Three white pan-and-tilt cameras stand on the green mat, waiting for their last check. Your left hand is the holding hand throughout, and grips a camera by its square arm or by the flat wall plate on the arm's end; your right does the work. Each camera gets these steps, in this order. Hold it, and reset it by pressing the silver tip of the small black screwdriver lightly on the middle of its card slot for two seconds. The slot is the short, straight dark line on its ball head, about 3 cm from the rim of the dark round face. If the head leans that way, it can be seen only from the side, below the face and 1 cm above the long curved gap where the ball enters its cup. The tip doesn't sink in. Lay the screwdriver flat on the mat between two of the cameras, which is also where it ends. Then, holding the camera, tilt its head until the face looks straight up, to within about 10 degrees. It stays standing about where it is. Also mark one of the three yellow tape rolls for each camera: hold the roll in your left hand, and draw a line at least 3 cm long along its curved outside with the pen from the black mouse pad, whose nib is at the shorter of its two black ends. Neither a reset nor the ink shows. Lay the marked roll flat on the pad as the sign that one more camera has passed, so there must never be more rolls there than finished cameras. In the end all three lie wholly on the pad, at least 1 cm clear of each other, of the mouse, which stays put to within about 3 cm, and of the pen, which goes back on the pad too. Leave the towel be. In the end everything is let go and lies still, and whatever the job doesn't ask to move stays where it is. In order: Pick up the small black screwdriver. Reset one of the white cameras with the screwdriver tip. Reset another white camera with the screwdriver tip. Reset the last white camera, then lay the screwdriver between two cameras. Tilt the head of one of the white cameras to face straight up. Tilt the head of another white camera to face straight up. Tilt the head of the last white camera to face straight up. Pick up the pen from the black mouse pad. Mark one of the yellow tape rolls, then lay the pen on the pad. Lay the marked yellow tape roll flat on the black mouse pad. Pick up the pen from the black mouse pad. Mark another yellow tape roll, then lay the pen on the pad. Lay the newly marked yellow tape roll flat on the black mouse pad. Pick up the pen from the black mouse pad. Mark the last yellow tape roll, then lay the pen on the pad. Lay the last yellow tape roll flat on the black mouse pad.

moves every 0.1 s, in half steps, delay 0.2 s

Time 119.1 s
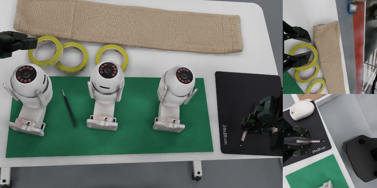C568 R606700297494600492407498538009e624589241 L441701365540572557590480463033e413640247

L498526499
L501522498
L503516500
L506516499
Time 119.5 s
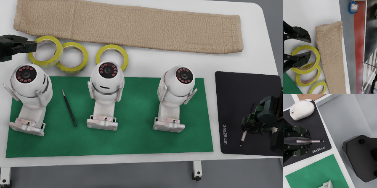C568 R606700297494600492407498538009e624589241 L440706365540572557590479463033e414640247

L504516498498500499500
L504510498
L503508500
L504510501
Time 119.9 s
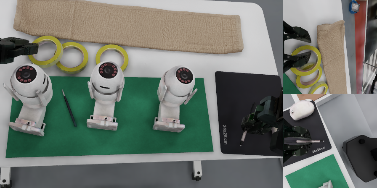C568 R606700297494600492407498538009e624589241 L441709364540572557590478463033e415640248

L503510500
L503506500500502500467
L503502500500502500467
L500500500500500500476
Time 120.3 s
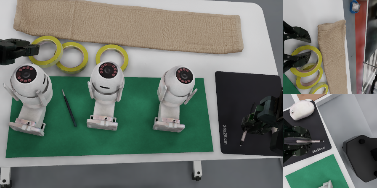C568 R606700297494600492407498538009e624589241 L441710364541572557590478463024e415640248

L498500499502500501484
L498500499502500501484
L497500500500500500484
hold
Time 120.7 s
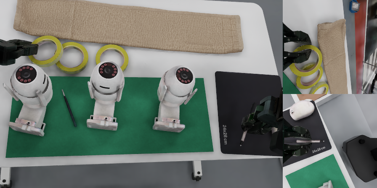C568 R606700297494600492407498538009e624589241 L442710364541571557590478462016e415641248

hold
hold
hold
hold
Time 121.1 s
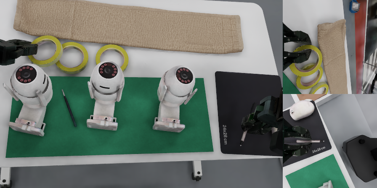C568 R606700297495600492407498538009e624588240 L441710364541572556590478462016e415640248

hold
R500486500 L503484500
R500472500 L503470500
R487448505502504501492 L514444505
R474430506503508502492 L524428505502502501490
R450422511504518505492 L553414505506506499490
R432420513504524508492 L569414507506508499490
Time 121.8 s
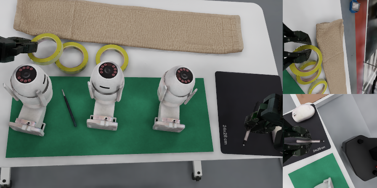C568 R604691297494600492409498540009e625587237 L444702363541572556590478462016e415640248

R412426514506530509492 L590420505506512499490
R402432514507534510492 L597422505507512500490
R411444508505528511492 L574444503504510501490
R425454508503522507492 L548466502502508501490
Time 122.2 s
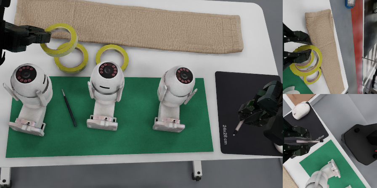C568 R589677300488599498421492560009e628585230 L460686364544571555587480455016e417639250

R434462510503522507492 L529478501
R455474505502512504492 L522484501502502501490
R454480506502512504492 L523482502503504500490
R439478513501520506492 L527482500502504501490
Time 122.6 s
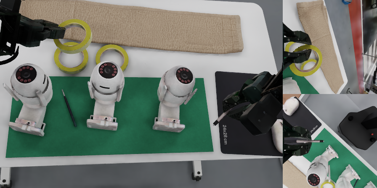C568 R576669301483599502430487571009e628585229 L467681364546570554586481452016e420638253

R424474515500522507492 L534476500502506501490
R424480517500524507492 L537476499503506502490e496486512
R424486517500524507492 L533476499503506502490e494486513
R424488517500522507492 L530478499503506502490
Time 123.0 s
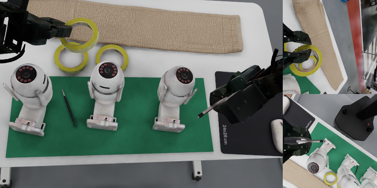C568 R564666305480598505445484582008e627584233 L473678363547570553584482449016e422637255

R424488517497524508492e481508551 L533476499502506501490
R424488517497526508492e476512554 L540476499502508501490
R434494510497520508492 L533476501503506502490
R444494507497524508492 L537476497502506504490
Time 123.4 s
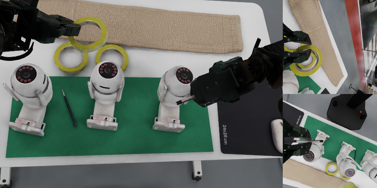C568 R550663310476597509464483592008e623584242 L479674363548570552582484445016e422635257

R448494512497534508492 L542472496502508504490e502478521
R455494508496534509492 L550466496503510502490e500474524
R465496505496534509492 L540470499504510505490
R475496504494538508492 L541474494501510506490
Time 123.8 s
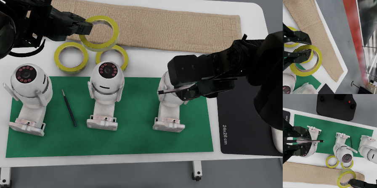C568 R541662312473595513487483598008e619585251 L487669362550571550579487440016e424632261

R472496502494536508492 L546472491502510504490
R473496503494536508492 L542472488504512505490
R473496503494536508492 L539476486503514507490e492468521
R472496505496536509492 L538476485503514507490e489464522
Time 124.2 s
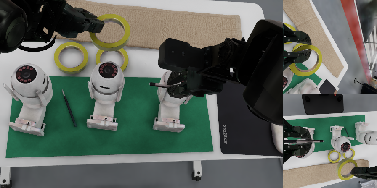C568 R537661314472594518516486598008e614588257 L495664360550572547575491435016e425628264

R472496505495538511492 L524478490504512508490
R472498502492538511492 L525482486504512508490
R470496501492536511492 L523484485503512507490
R478498499494520508492e490498510 L516488492502508504490e491474513
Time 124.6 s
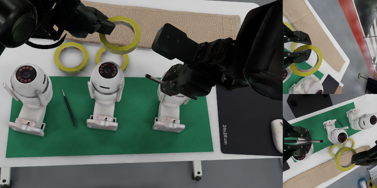C568 R533660316473593524544490589008e609595262 L501660356551574544569495428016e424623268

R483500500495520507492e502474504 L513490492502508504490e486472512
R492498504498526503492 L506492495501506506490
R493502500495524504492 L510490493501506506490
R492502501495524504492 L513492492500506503490
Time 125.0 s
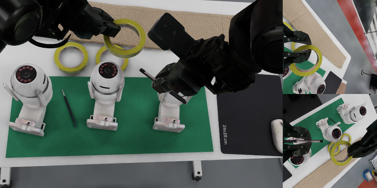C568 R529660316472592527560495580008e607596264 L504658354551575542565498424016e423619270

R489500502495526504492e504482501 L513494492500506503490e489476509
R493502500495516504492e504482501 L508494496e487476508
R497500500499510502492 L499494502502502504490
R497500500499510502492 L504494498502504501490
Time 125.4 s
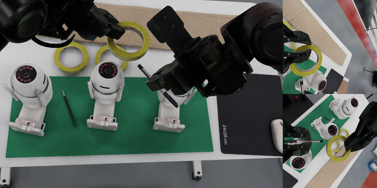C568 R527659317473592528572499570008e607594264 L506657352551576540562499421016e423616271

R496502495 L507496497
R498502496 Le495488504
Le495490504
L496498502
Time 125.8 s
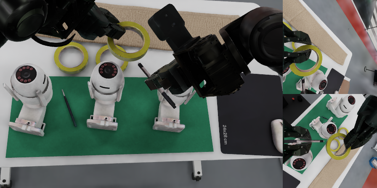C568 R526659317474592529575500566009e608593264 L507657351552576539560500420016e422614272

hold
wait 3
R497500508
R495498514500502500492
R496498517
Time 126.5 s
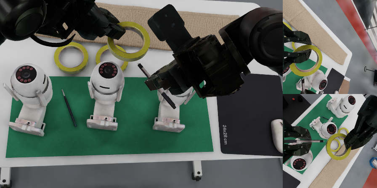C568 R526660317474592529574500567009e607593265 L507657352552576539560500420016e421613272

R494500515498502499492
R498500513
R502500511500496500492
R510500514500488500492
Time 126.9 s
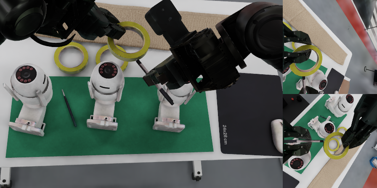C568 R525659320475592528575500566009e605593266 L507657352552576539560500420016e421613272

R516498519502484501492
R522498525502478501492
R528498530502476501492e507484497
R526496533502474501492e508476496
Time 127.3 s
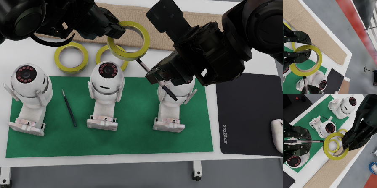C568 R527660322471593524565501576009e605592267 L507657352552576540561500420016e421613272

R529494535504474498492
R528494537507474497492 L502502497
R525496537506472499492 L502502497
R524496542506474499492 L502502497
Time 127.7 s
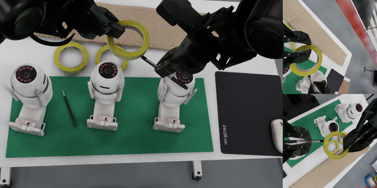C568 R531660326465592516548503587009e606589266 L506656352551576540561501421016e421613272

R523496543506474499492 L503502495
R521496547506474499492 L503502495
R521494547507476497492 L506502492
R512496531504486498492 L505502493
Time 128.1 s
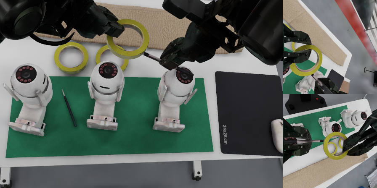C568 R534660332462592510529502596009e607586266 L506656353551576540561501421016e421613272

R506496526503488500492 L506502495
R503496527503484500492 L505502496
R503496527503486500492 L506502495
R503494524503490500492 L506502495
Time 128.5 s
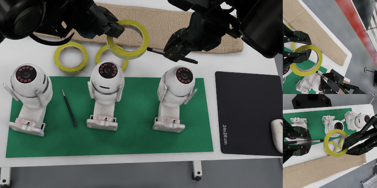C568 R536660337461592505517501599009e606584267 L506656353551576540561501421016e421613272

R502496521503490500492 L506502495
R499496522504488501492 L505502496
R498494523504486501492 L505500496
R498494516502492501492 L505500496
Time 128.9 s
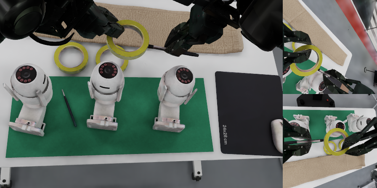C568 R537660340461592503509501600009e604584268 L506657353551576540561501421016e421613272

R496494512 L504500498
R497494508 L504500498
R495496507
R497496505
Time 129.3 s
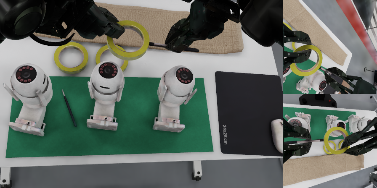C568 R537660342461592501506501600009e603584269 L506657352551576540561500421016e421613272

R497494505
R497494505
R497494505
R497494505
R504496505
R511496505
R527500507501508498492
R541504507501518496492
R549510503499528492492 L491498509
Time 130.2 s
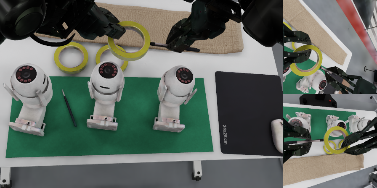C568 R539660342461592503507500600009e604584268 L508657351552576538560499420016e421613272

R550514501499534492492 L491498509
R549514500499536492492 L493498507
R551518497497538490492 L494498505
R554528486497536493492 L495498504
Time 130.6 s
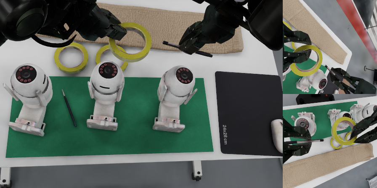C568 R550663343469594510530500595009e607584266 L507657351552576539560500420016e421613272

R557532479498536496492
R542524483498524496492
R537524479500520497492e515526482
R543530474500524497492e522530472
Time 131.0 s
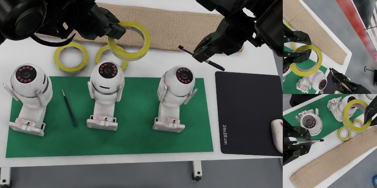C568 R560668340476596515551499586009e610587263 L507657352552576539560500420016e421613272

R553538467497528498492
R552536468498526499492
R555538468498528499492
R558538467498528499492
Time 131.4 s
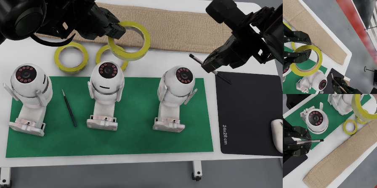C568 R569674335481596519566498575009e613591258 L507657352552576539560500420016e421613272

R553538464498526499492
R553540459498528499492
R548540456498528499492
R545540454497526500492
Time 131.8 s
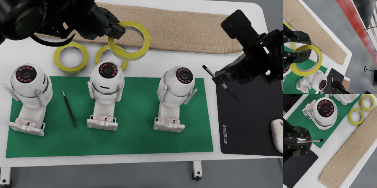C568 R580683327487597522581497559009e619595249 L507657352552576539560500420016e421613272

R541540448497524500492
R543542447497526500492
R528528464499516502492
R528528461499516502492
